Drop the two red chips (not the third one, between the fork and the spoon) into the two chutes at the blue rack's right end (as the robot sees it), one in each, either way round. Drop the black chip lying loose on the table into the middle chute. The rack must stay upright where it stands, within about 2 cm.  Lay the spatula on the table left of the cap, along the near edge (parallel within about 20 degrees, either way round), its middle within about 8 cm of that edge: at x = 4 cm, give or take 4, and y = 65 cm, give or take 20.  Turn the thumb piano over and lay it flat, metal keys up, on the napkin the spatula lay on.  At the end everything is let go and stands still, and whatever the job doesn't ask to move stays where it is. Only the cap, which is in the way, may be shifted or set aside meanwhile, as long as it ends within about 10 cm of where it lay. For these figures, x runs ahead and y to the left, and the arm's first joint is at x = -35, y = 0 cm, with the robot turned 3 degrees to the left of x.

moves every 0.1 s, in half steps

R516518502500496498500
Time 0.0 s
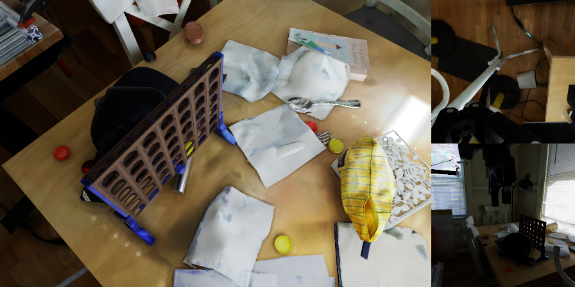C563 R365545300484598486565521573088e295474398

R530536501502492496500
R560570502503482492491
R586598504505476488491
R608624506507470487485
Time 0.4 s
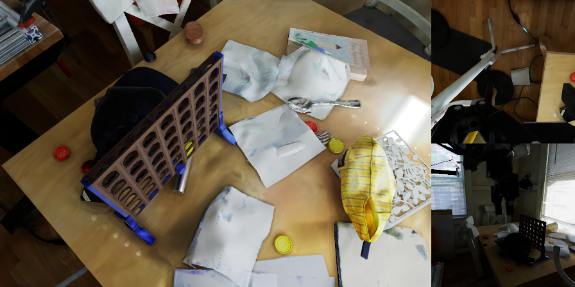C563 R373554300488598485560519578079e297472394

R618636507509466487493
R622642508512466485487
R624644508512464485493
R624644506512464485487
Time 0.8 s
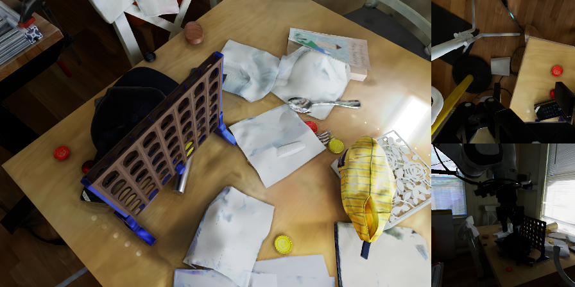C563 R391575301497599487546513588064e307466381

R622646504512466485493
R618640501511468487488
R613634499511468487494
R597610495509474489492
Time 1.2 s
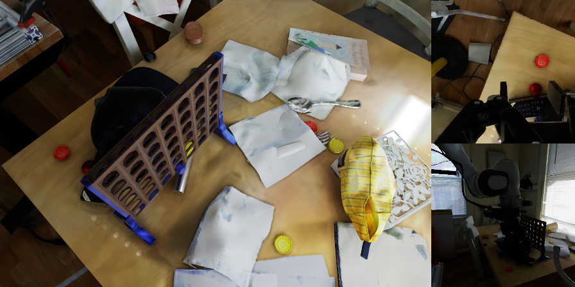C563 R406595304506600492532506595051e324463365

R583588490507478493500
R557552488505486494500
R537526488502492496500
R523506488500496496500
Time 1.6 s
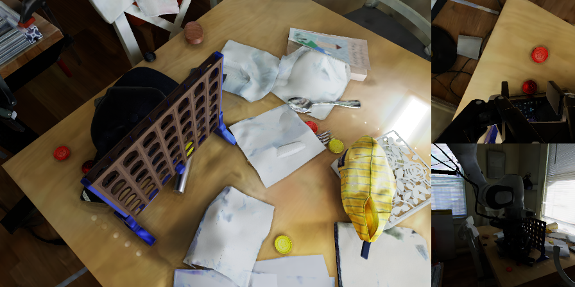C563 R413605303507600495526503597049e336464357

R515496491
R513494495
R510494497
R508496497
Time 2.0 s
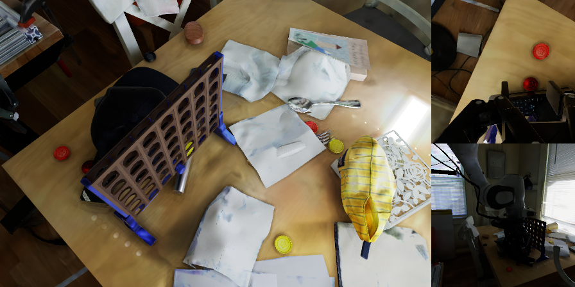C563 R415604302509599495525503597049e336465357

R506498499
hold
hold
hold
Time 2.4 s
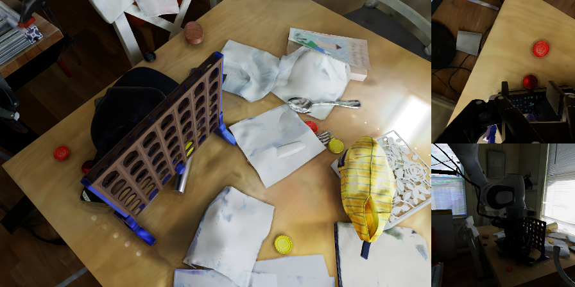C563 R415604302509599495525503597049e337465356

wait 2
R514518503500496496500
R530536505499492492500
R551564511500488484500
R565588516500486480500
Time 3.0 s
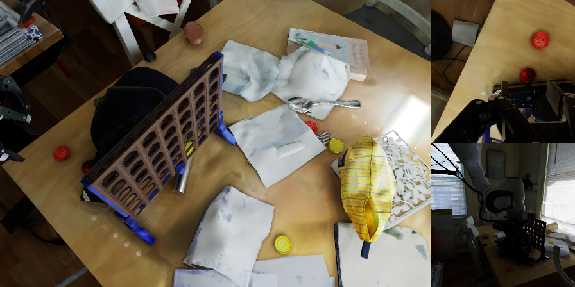C563 R420608303516599495521501598049e342466354

R571604517500484480500
R573610517498482482500
R562604508499486488500
R548596499501492492500
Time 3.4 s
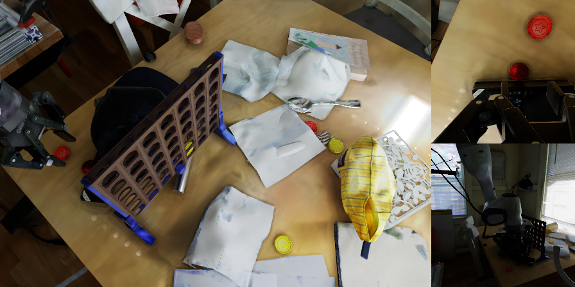C563 R429623306525597496514501599049e356473346

R533574493500496496500
R525554492
R520528496
R518510500
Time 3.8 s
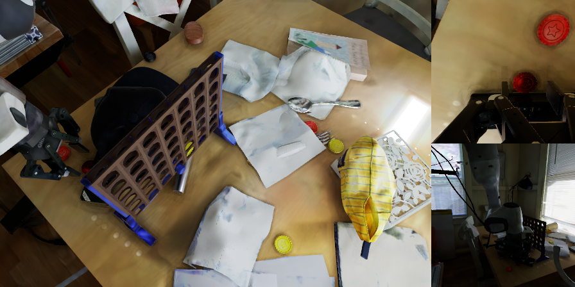C563 R431632305525597496513501599049e363479339

R516498502
R512494503
R510494503
R506496503
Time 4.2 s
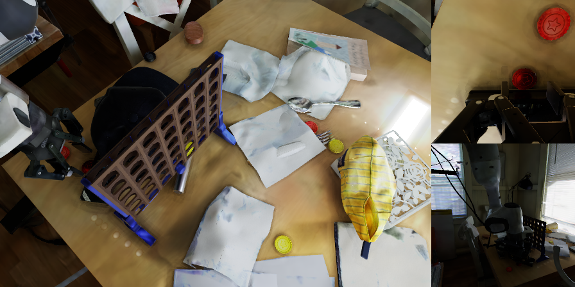C563 R432631305526596496513501599049e363479338

hold
hold
hold
hold
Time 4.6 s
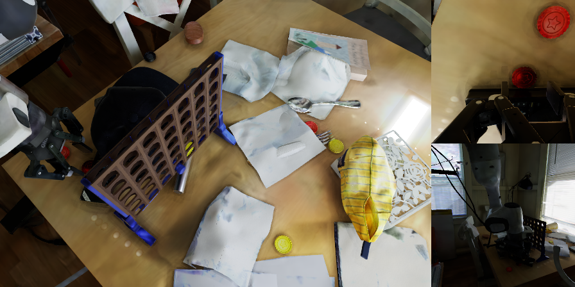C563 R433631305527596496513500599049e363479337

hold
R496510500
R492520497
R490528497
R492534499
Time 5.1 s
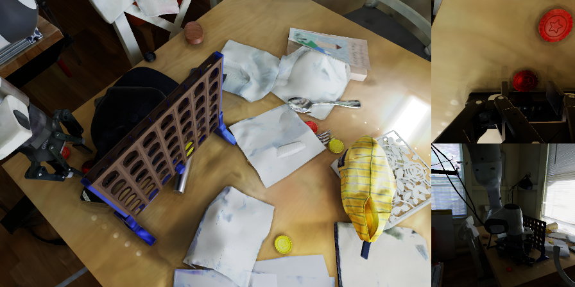C563 R432633305527596496513501599049e363480336

R496530500
R500526500
R504516500
R504508498
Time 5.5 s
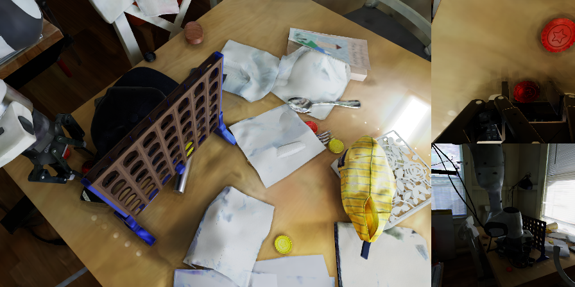C563 R431637305527596496513500599049e364483333

R504504498
hold
R502500498502500500460
R502500500502500500460
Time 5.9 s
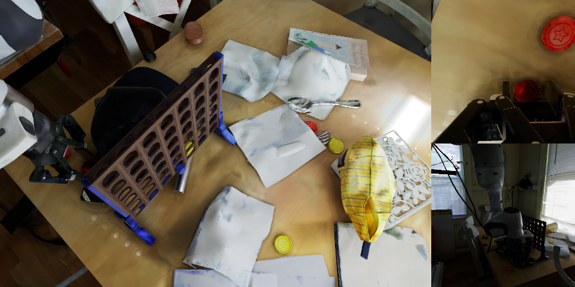C563 R431637305527596496513500599042e364483333

R500498500502500500460
R500498502502500500463
R500498502502500500470
R500496502502498500470
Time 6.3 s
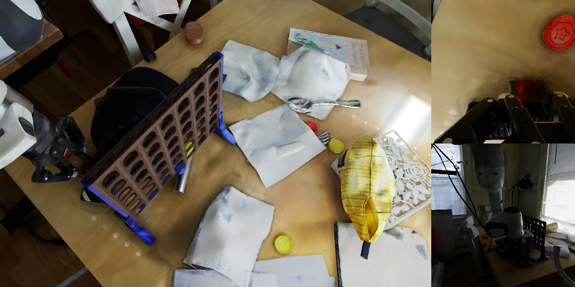C563 R432636305527596496513500599030e364483333

R496474504502498500470
R494452503
R489430505
R483414508
R479428510
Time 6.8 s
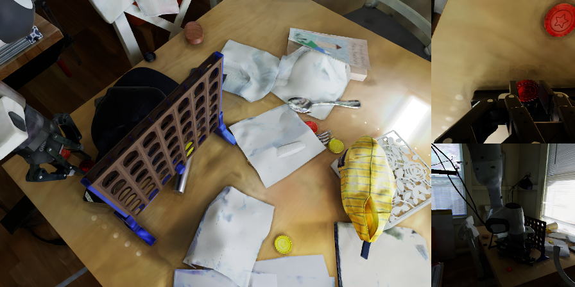C563 R433630303529596496512501599030e361479336

R479448514
R478470518
R480486518503502506490
R482492518503504506490
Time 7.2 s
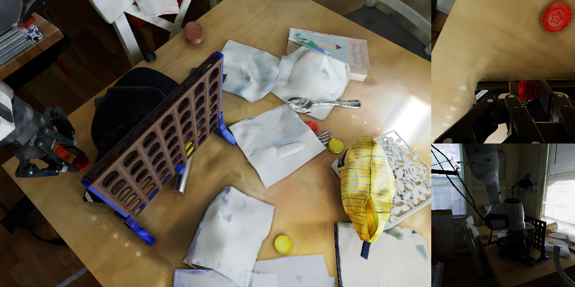C563 R432626303528596496512501599030e358476340

R484492517504504504490
R489490513
R491490507
R494492501
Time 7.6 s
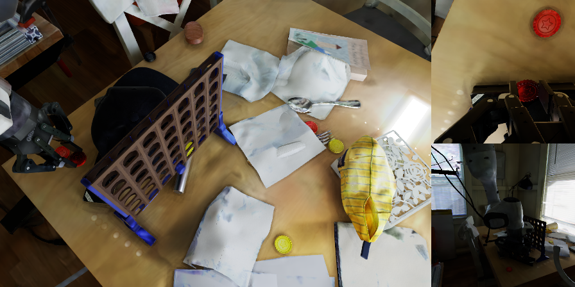C563 R430625305527596497513500599030e358475342

R498496500
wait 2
R502504500
R502504500
R502504500
R502504498
R502504498
R502504498
R502504498
R503490490494484503490
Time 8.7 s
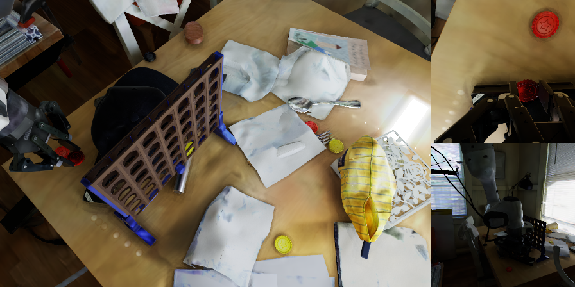C563 R430624305527596496512500599030e357474343

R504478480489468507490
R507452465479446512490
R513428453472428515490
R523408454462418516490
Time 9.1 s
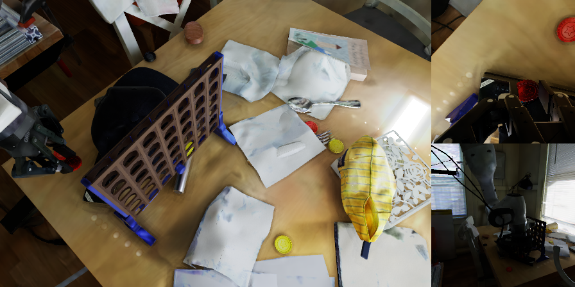C563 R431620300522597492483512598030e356473346

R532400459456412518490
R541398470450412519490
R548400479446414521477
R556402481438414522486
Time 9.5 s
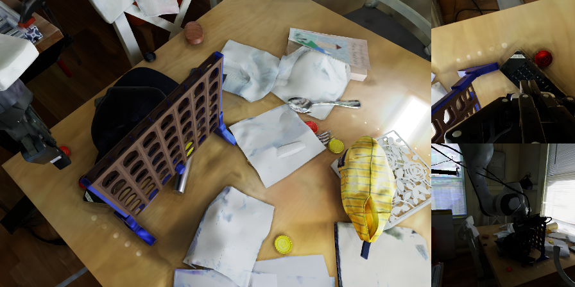C563 R437606295519595475439531573003e351469351

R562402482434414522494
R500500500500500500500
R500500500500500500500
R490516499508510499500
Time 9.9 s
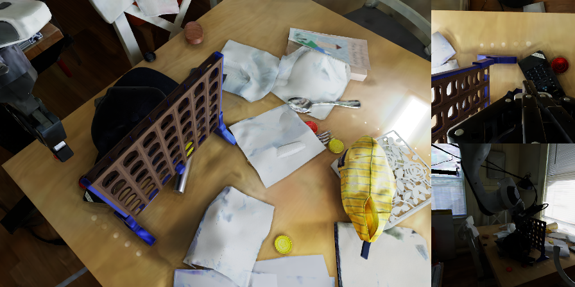C563 R441600294521591465425538554000e349468353

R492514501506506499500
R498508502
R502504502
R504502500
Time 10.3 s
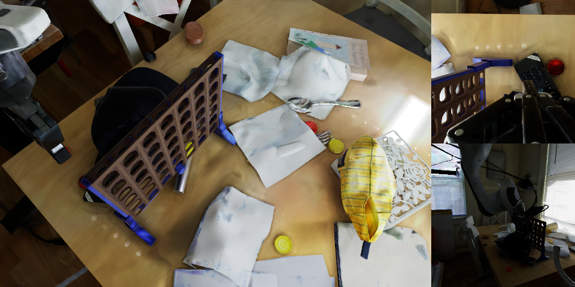C563 R439601294520592466425537556000e349468353

R506500501
R506500501
R506500503
R506500503
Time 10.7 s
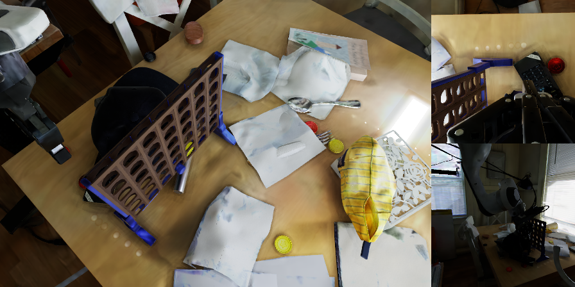C563 R439601294520592467427537558000e349468352

R504502502
hold
hold
hold
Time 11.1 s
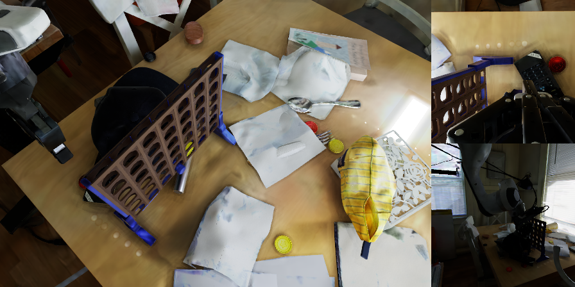C563 R440601294521592467426537557000e349468352

hold
hold
R496508500508514499500
R492518501514526497500
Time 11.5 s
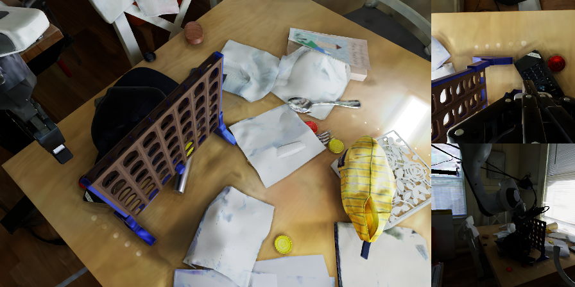C563 R440602294520593468429536560000e350469352

R486530501523540494517
R482540502527548495517
R480542502527550495527
R482542502525548494518
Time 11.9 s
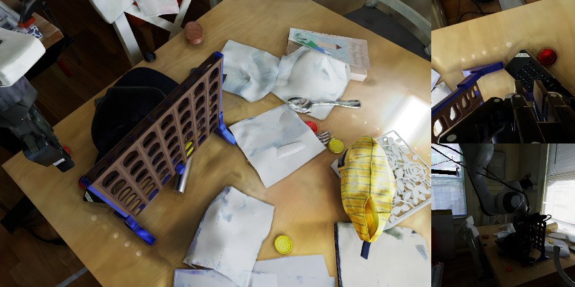C563 R437607294518596477447529580024e352470351

R482542504527550493525
R483544506527554491516
R483550510531560491519
R483554510533564489511
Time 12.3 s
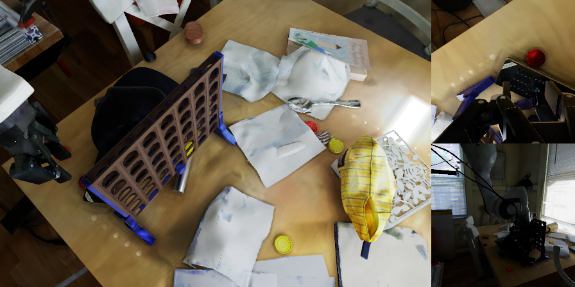C563 R434614295517598487474517595047e355472348

R485560513533568489500
R488564515533568489500
R497568512525552492500
R505570511517536496500
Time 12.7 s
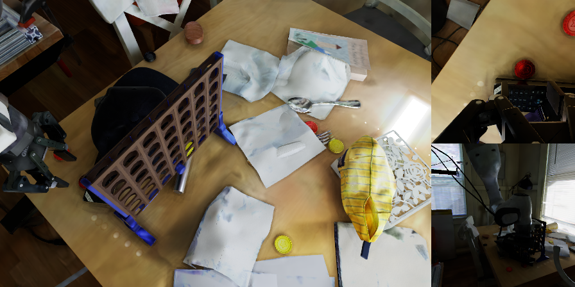C563 R430623297519598496505503600049e358475343

R511558507508520497500
R518548504504512498500
R520528502502506498500
R520514502
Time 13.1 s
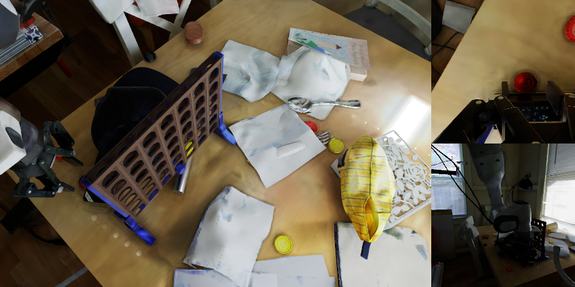C563 R430630297520598497511501599049e362478339

R520504502
R518500502
R516498502
R514500503
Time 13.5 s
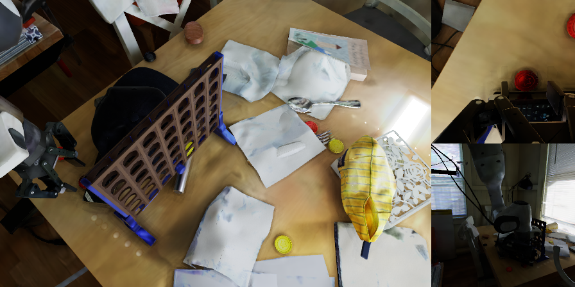C563 R431630297520598497511501599049e362479338

R512500503
R508502503
R504502502
hold
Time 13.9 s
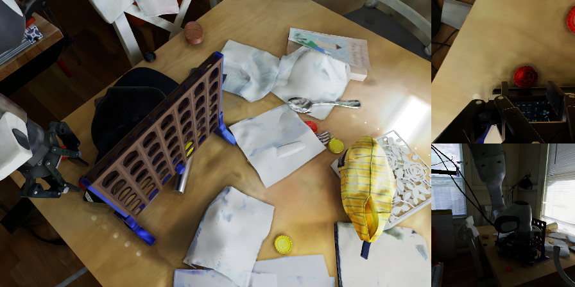C563 R432630297521598497512501599049e363479338

hold
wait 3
R498514504
R495528506502498502500
R496534504
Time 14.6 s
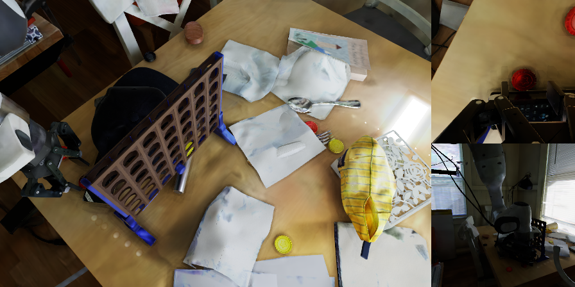C563 R432632298520598498512500599049e364480337

R498536500
R501528494
R503522490
R503514490
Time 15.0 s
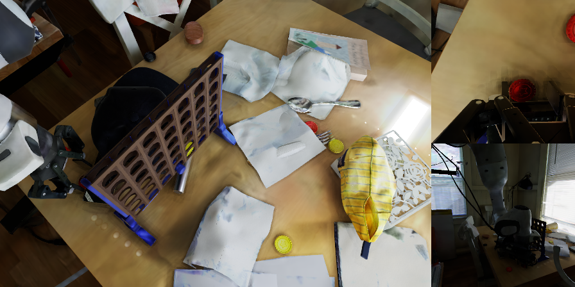C563 R432636299519598499513498599049e366482335

R503506490
R503502492
R501500492
R501498492496498498460
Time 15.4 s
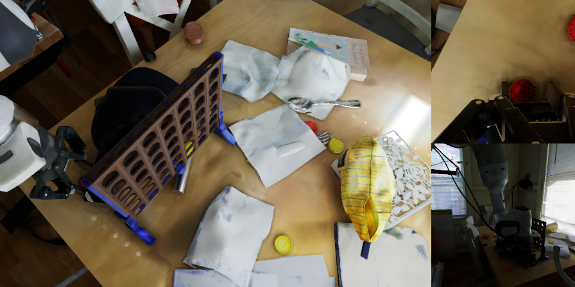C563 R432637299519598499513498599048e366483335

R501498492496498498460
R499498494498498498460
R498500496498498498463
R496500498498498500470
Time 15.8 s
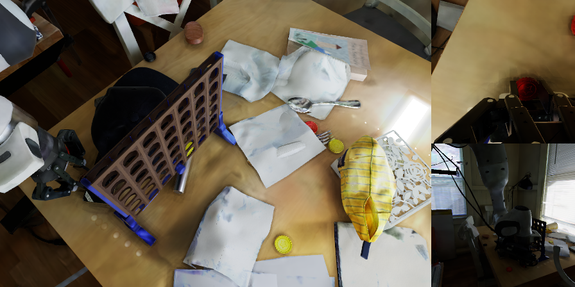C563 R432636298520598499513499599030e366483334

R496498498498498500470
R486486501498498500470
R478476502
R478446502498494502490
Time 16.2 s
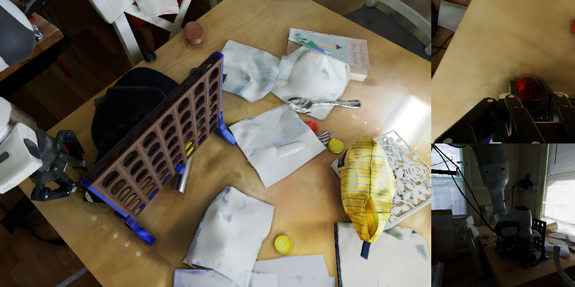C563 R432636297520598498513499599030e365482335

R482418504496490502490
R498398504485464507490
R508388503477442514490
R520388504466424519490
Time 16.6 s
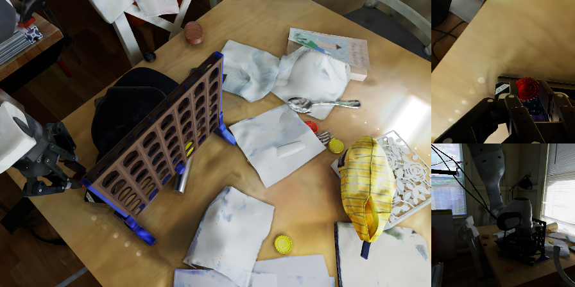C563 R435624295520598492493509599030e361477341

R525390507460416522490
R528396505453414524490
R530398499449416525490
R531402493443420525490
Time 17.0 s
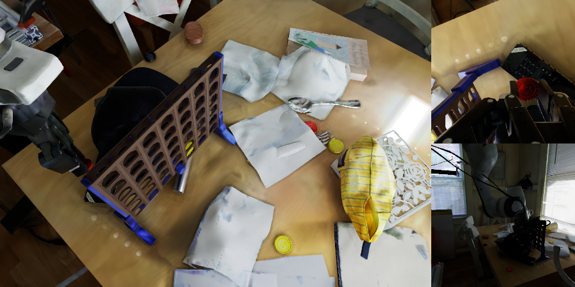C563 R442610296518595476447530579030e356472349

R531402487439424524490
R532402483435428524490
R532400479432428521490
R536398477428430519490
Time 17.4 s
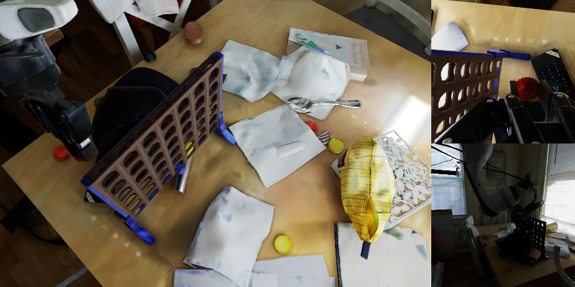C563 R448598295524586455417542536030e352469353

R539398476426432517490
R541396474424434515490
R545394474422434513490
R549392475421434510490
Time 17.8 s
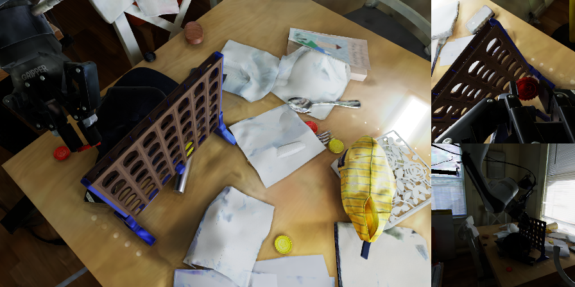C563 R455586293538569438408537484030e349468356

R552392477421432508490
R556392479421434506490
R558392482423434505490
R558406486434442502490
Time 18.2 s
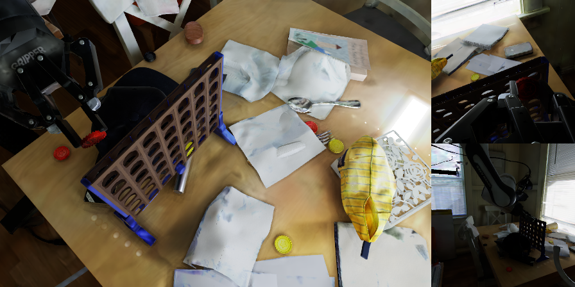C563 R462574290559547434421515440030e347467357

R554420487442450498490
R545450488460468496490
R539474488475480493490
R533490489487490493490
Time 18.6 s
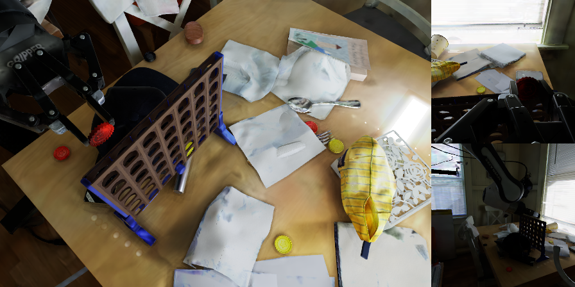C563 R467568288570536438434499425030e347467357

R529498491493496491490
R525494492497498492490
R523490494499500492490
R519484494499500492490
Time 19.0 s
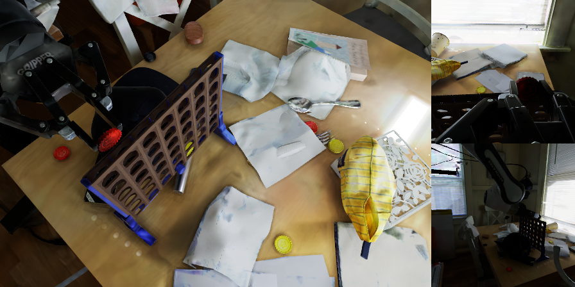C563 R468570287570535438435498424030e350468356

R517482496499500490490
R515482495499500490490
R513482495499500490490
R512484497499500492490
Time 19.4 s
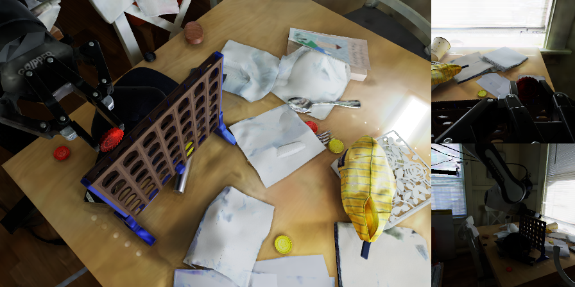C563 R469569287571533438434499425030e350468356

R508490499
R506496503
hold
hold
